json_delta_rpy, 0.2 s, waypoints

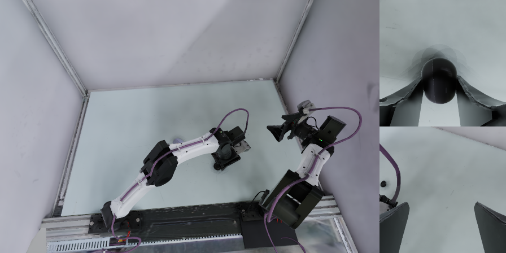R 294 -375 233, 83 53 -15, 53 -85 -3, 85. L 220 -156 18, 6 -26 -96, -93 -36 4, 40. Camera -186 2 956, 56 -3 -83, -7 -100 -2

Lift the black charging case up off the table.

{"right": {"position": {"x": -2.4, "y": -14.4, "z": 5.0}, "rotation": {"roll": -0.5, "pitch": 0.0, "yaw": -1.6}}, "left": {"position": {"x": 7.1, "y": -5.3, "z": 74.5}, "rotation": {"roll": -14.8, "pitch": -5.5, "yaw": -8.4}, "grip": 0.00}}
